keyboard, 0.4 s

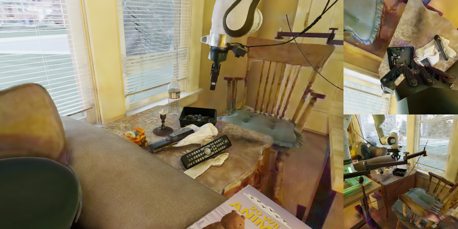R 181 256 897, -6 100 5, -22 4 -98, 25. Camera 458, 0 40 92, 100 -1 0

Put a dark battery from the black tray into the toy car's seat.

> a6 f40 w19 k1 q2 j1 x1
